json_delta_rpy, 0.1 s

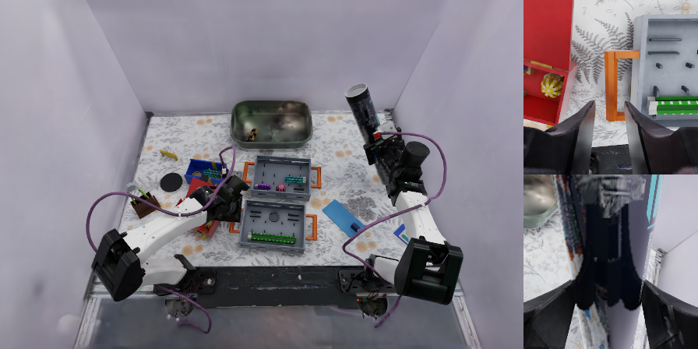R 397 -331 240, 96 25 -15, 29 -87 41, 66. L 196 153 103, 47 -6 -88, -11 -99 1, 31. Camera -196 38 975, 54 1 -84, 0 -100 -1

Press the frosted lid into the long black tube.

{"right": {"position": {"x": 4.9, "y": -10.7, "z": -0.2}, "rotation": {"roll": 1.7, "pitch": -1.2, "yaw": -2.6}, "grip": 0.53}, "left": {"grip": 0.34}}
